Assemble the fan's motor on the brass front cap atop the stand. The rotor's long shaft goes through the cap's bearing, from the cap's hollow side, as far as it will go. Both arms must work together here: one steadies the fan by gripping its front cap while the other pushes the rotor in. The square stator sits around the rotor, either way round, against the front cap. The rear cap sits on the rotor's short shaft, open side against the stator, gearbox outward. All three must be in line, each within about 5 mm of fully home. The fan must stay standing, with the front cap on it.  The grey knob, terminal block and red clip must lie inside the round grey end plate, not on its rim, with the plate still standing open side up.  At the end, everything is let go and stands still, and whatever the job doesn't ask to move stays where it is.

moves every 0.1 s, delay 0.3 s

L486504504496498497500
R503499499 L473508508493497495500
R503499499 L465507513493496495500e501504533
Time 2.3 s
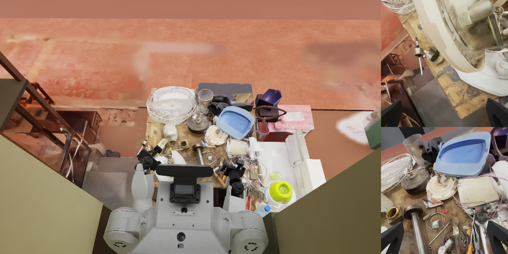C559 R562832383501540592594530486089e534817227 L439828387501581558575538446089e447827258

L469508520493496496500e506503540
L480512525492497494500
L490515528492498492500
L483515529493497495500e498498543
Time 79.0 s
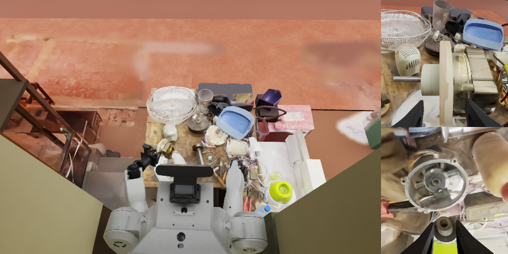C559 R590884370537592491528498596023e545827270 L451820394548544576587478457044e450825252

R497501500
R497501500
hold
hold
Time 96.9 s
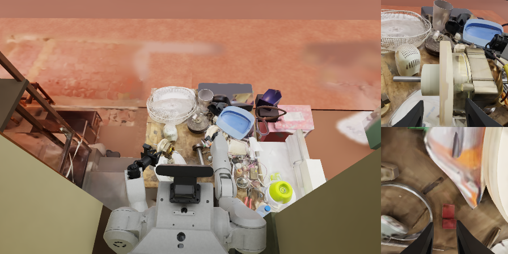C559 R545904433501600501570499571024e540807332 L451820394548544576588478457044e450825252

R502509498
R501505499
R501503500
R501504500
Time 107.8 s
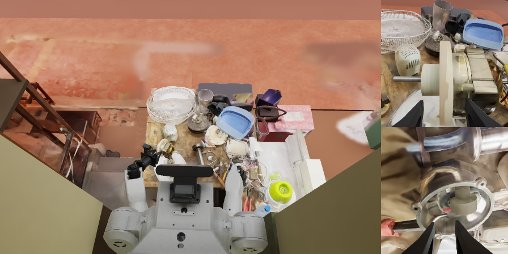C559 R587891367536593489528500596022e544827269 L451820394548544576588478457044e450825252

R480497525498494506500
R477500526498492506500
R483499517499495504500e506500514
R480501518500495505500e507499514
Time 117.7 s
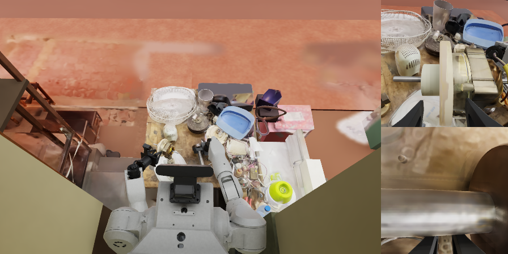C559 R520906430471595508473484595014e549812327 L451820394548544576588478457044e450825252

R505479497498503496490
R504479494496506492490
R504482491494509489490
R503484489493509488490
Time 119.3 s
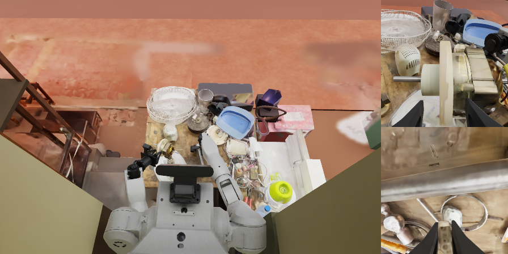C559 R525891417509599486501514599014e549814323 L451820394548544576588478457044e450825252

R499497502
R505499503
R503499502
R501499501
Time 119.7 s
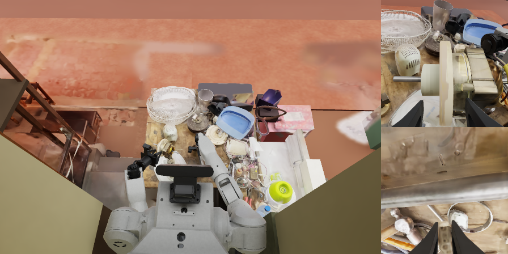C559 R522890416510598485502515599014e549814323 L451820394548544576588478457044e450825252

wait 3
Re500501499
R499499498501499501490e500502496
R498498496501499504490e499505491
R499499492500498506490e498508486
R499501488500498507490e496510481
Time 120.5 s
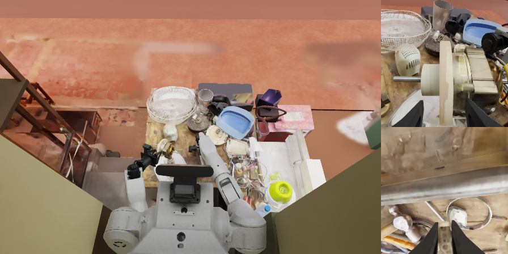C559 R523889416511598485503515599014e550814323 L451820394548544576588478457044e450825252

R500501485500498507490e496511477
R501499483501498508490e495512473
R506498482502498508490e494513470
R514499480502499508490e495513467
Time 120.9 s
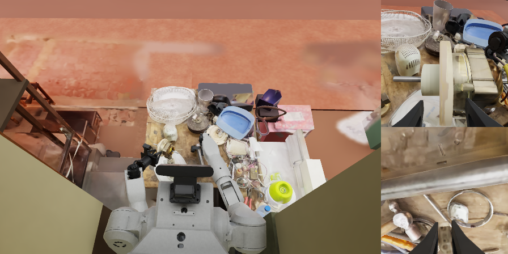C559 R525888414503599486501514599014e550817317 L451820394548544576588478457044e450825252

R521501476502499507490e495513465
R527501473502500506490e495512463
R532501471502501505490e495511462
R537501468502501504490e495510461
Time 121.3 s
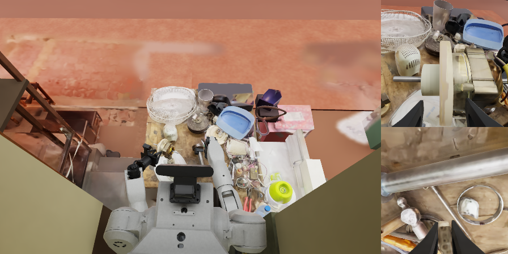C559 R532886408493599491498509600014e548821306 L451820394548544576588478457044e450825252

R541501466503501502490e496508461
R543501464502502501490e496507462
R544501462501502500490e496505464
R542501462501501498490e496504466
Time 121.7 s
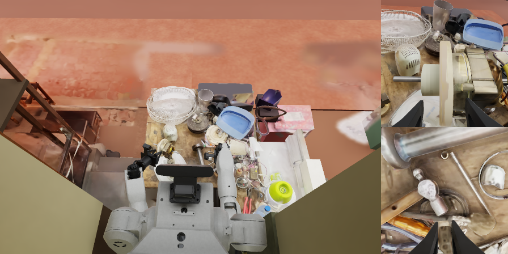C559 R548886398488599495500505600014e547825293 L451820394548544576588478457044e450825252

R538500464501501498490e496503469
R533500466501501498490e496502473
R526499472500501498490e496501478
R519499478e497500484
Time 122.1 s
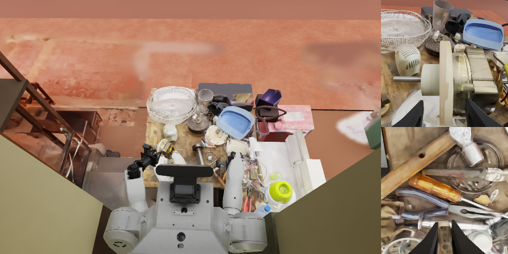C559 R567885384490599498504503600014e546827281 L451820394548544576588478457044e450825252

R510500487e498500490
R502500494e498500495
R498500498
R496500499
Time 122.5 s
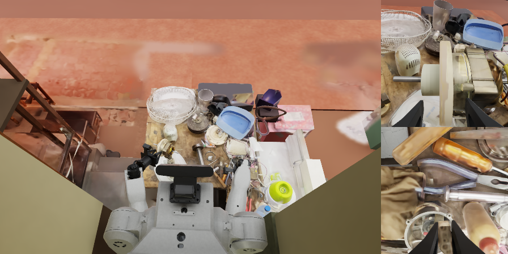C559 R577885374492600497506503600014e545827274 L451820394548544576588478457044e450825252

R497500500
R497499500
R498499500
hold
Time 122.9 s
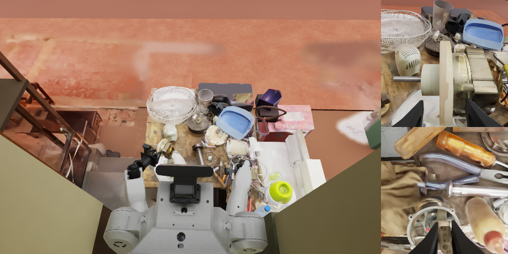C559 R577885374492600497506503600014e545827274 L451820394548544576588478457044e450825252

hold
R508498493501501499490e495500495
R525495479503501499490e487499486
R530494472503501499490e484498483
R519499478e491499488
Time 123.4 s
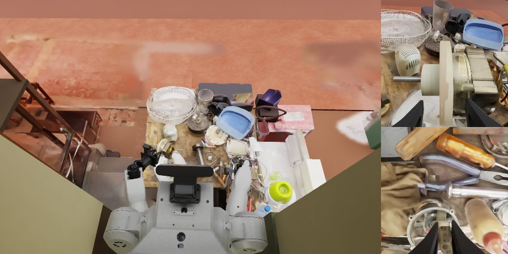C559 R577884374492600498504502600014e544827272 L451820394548544576588478457044e450825252

R502501492
R495500502
R497500503
hold
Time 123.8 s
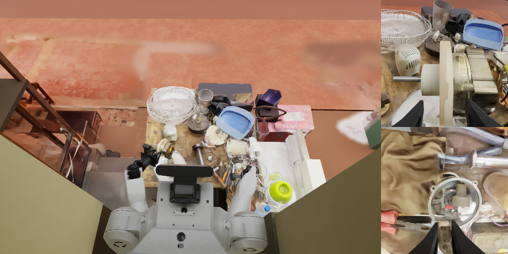C559 R586883365494600500506501600014e541827269 L451820394548544576588478457044e450825252

hold
hold
R501513500e500500501
R501536499e499500502
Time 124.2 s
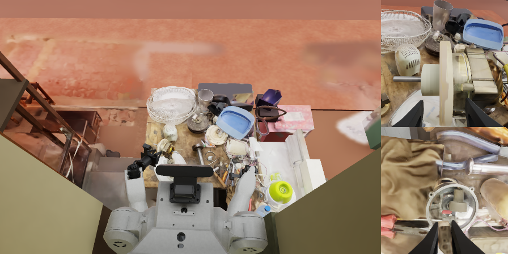C559 R584883366493600500506500600014e540827269 L451820394548544576588478457044e450825252

R500543496e498500502
R500528492e498500500
R499509495
hold
hold
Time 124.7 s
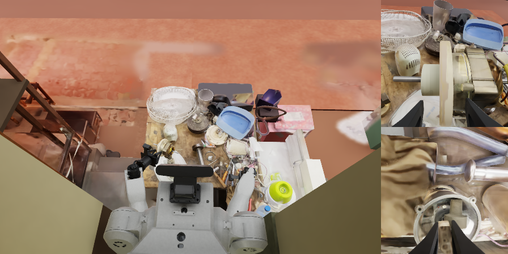C559 R584895366493600501505500600014e540827270 L451820394548544576588478457044e450825252

hold
R501499500500500499514
R501499500500500500507
hold
hold
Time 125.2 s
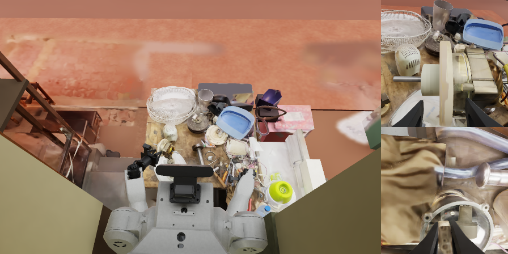C559 R584895366493600500505500600014e540827270 L451820394548544576588478457044e450825252

hold
hold
hold
hold
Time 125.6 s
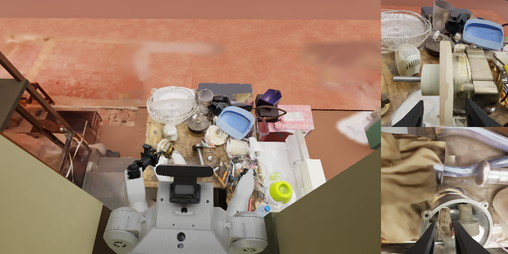C559 R585895366493600501505500600020e540827270 L451820394548544576588478457044e450825252

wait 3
R500487500e500500498
R500463500e501500496
R500455501e502500495
R502474502e502500497
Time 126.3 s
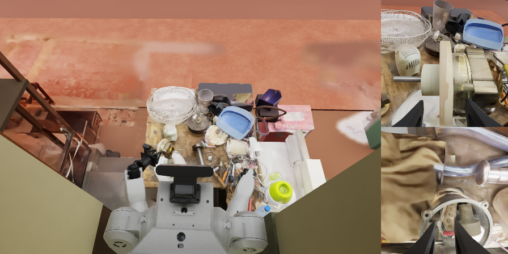C559 R584894365493600500505501600020e540827270 L451820394548544576588478457044e450825252

R500494501
R500504497
R501503497
R501502498
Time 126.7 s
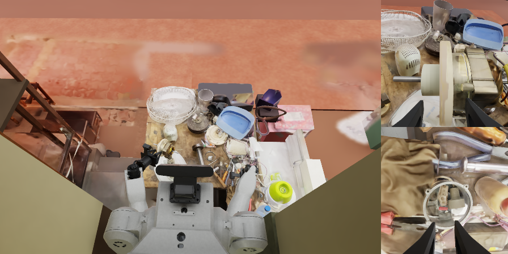C559 R585881367493600503505498600020e540827269 L451820394548544576588478457044e450825252

R501502498
hold
hold
hold
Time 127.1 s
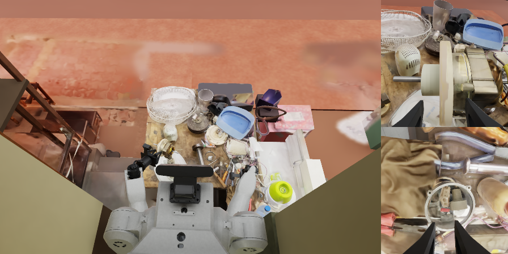C559 R585882367493600502505499600020e540827269 L451820394548544576588478457044e450825252

hold
L497497498e502500501
L489489494e509500503
L480480487e518500506
L477475483e524499507
L483478482e525499507
L489487487e518499505
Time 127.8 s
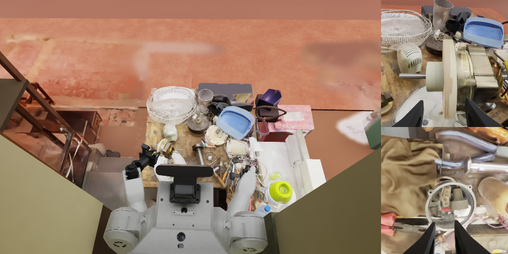C559 R585882367493600502505499600020e540827269 L445817392547545575588480457044e452825253

L497494495e509499502
L501498499
L502499500
hold
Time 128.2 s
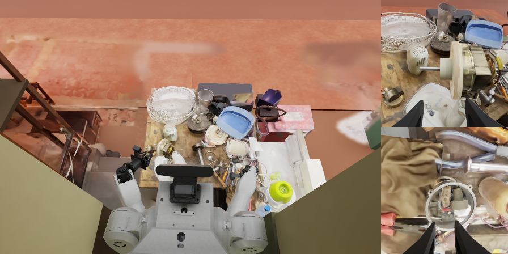C559 R585882367493600502505499600020e540827269 L439812387547545576588480457044e458825254

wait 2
L500502502e501500501
L497509507499497501500e500500502
L492519515499494502500e499501504
L488530522498492503500e498501506
L485539526497491503500e497502509
L484545529496489504500e497502511
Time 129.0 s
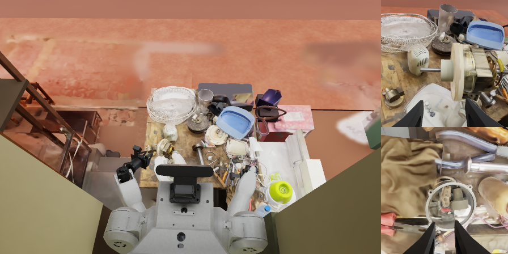C559 R585882367493600502505499600020e540827269 L438814389544545578590480461044e459825256

L483550530496487505500e496502511
L482554529495486506500e496502512
L481557526494486507500e495502513
L480558523494486508500e495502513
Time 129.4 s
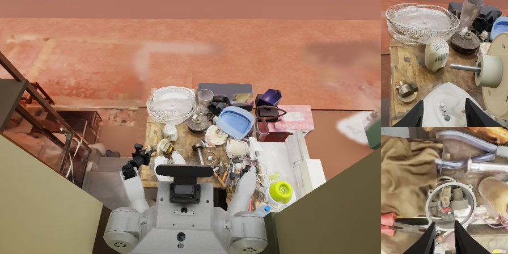C559 R585882367493600502505499600020e540827269 L433831401528551581596484477044e459826259

L483556519494487508500e494502513
L483555513493487508500e495502512
L484551509494487508500e495501511
L485545506494488509500e496501510
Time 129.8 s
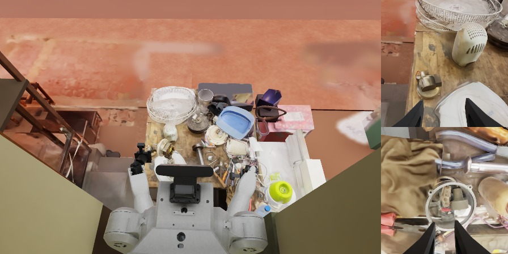C559 R585882367493600502505499600020e540827269 L426854410505559580600493499044e459826264

L488539503494490508500e496501509
L489531501496492506500e496501508
L491522500497494505500e496501505
L493514499498497504500e497500503
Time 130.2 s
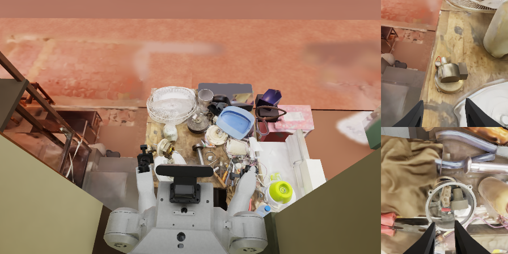C559 R585882367493600502505499600020e540827269 L421872413484566574598506517044e458827268

L496506500e498500501
L497501500
L497500500
L497500500
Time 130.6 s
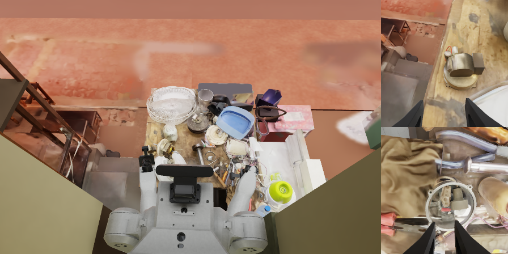C559 R585882367493600502505499600020e540827269 L419879412477567571597511521044e457827269

L497500500
L497500500
L497500500
L498501500
hold
L502506504501499499500e500500503
L508518512504497497500e498500510
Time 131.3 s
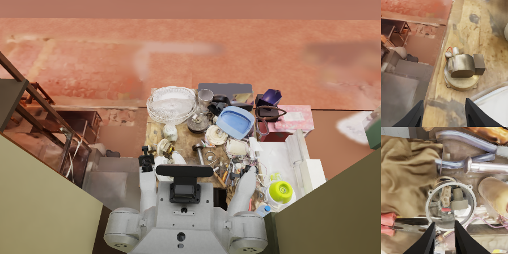C559 R585882366493600502505499600020e540827269 L419878413477566571597511521044e457827270

L514532520506494494500e495501517
L516542520506491493500e493501522
L510540515505490494500e493500522
L502527508502492497500e494500515
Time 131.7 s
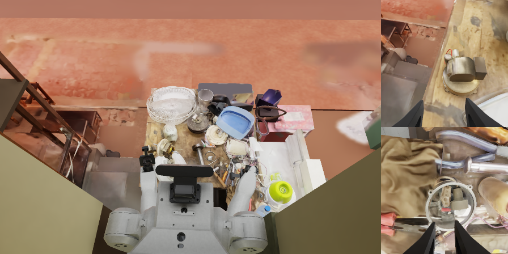C559 R585882366493600502505499600020e540827269 L421885417476564573596506527044e456827273

L499512503500497499500e497500507
L497501502
L497498501
hold
